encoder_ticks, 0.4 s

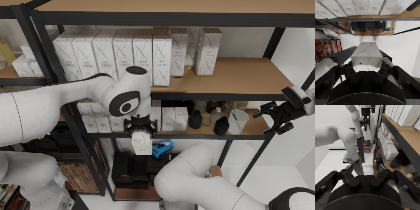R joints 41 -79 -70 -104 -21 56 -141, 180 -621 321, -1 77 -64, 100 0 -1, 85. L joints -4 -31 -57 -131 -28 109 -90, 167 -127 250, -2 1 -100, -2 -100 -1, 76. Camera -326 -200 869, 75 1 -66, 1 -100 0
2516,1151,1252,863,1809,2687,438,85,2006,1693,1404,563,1731,3286,1026,76

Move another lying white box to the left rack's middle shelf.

2516,1151,1252,863,1809,2687,438,85,1982,1628,1593,409,1726,3106,1064,55
